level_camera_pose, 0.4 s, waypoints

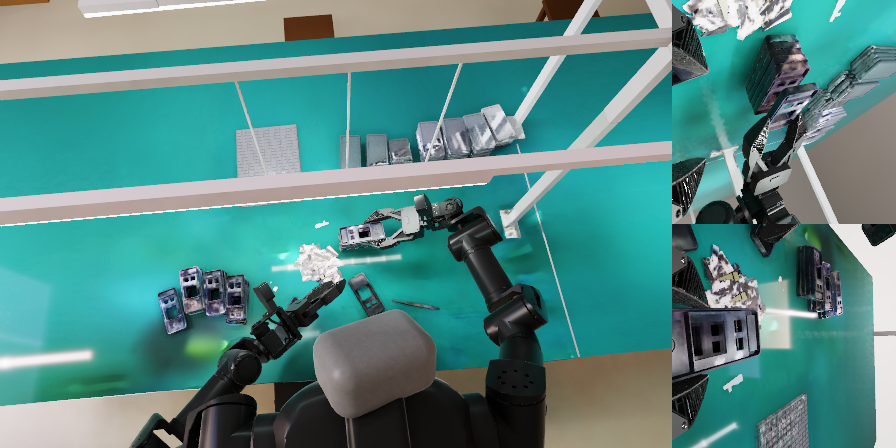R 79 1196 459, -91 42 -4, -5 0 100, 58. L -8 1177 307, 68 25 68, 48 -86 -16, 72. Camera 1290, -1 93 38, 100 1 0
R520799365409542496495500600058 L498794327568525568548414484072

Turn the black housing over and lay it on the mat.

R520799365409542496495500600045 L496781349548491587495400492072
